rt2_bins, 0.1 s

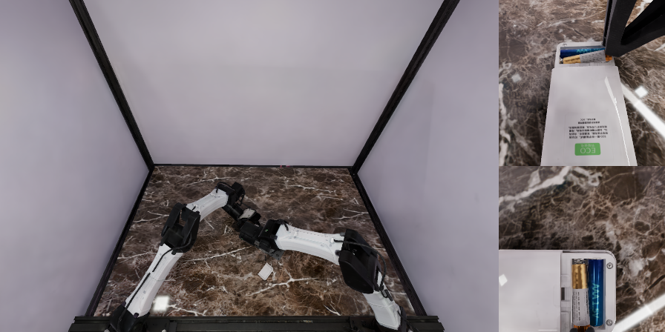R 274 -60 33, 36 -21 -91, -53 -85 -1, 4. L 352 11 16, -46 -73 -51, -84 54 -1, 54. Camera -88 60 874, 69 -2 -72, -1 -100 3

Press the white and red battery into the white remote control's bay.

0 130 127 127 128 128 128 247 128 128 128 128 128 128 137
